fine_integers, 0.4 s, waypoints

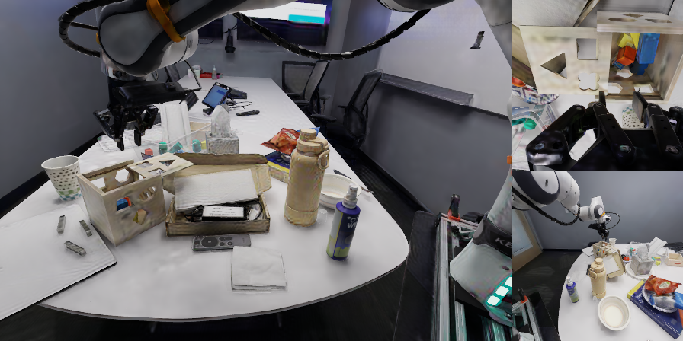R 774 248 213, 27 -2 -96, 6 100 0, 36. Camera 195 554 443, 50 -74 -45, -82 -57 5
77432,24797,21333,869,28624,-155,3562

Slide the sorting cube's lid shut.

77025,21661,19019,893,28658,-215,3538
